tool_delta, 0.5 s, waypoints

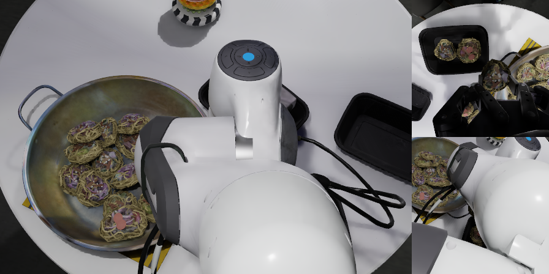R 45 944 409, 0 100 -3, -100 0 -7, 52. Camera 1105, 0 88 47, 100 0 0

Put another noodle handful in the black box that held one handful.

R522384525503511503460
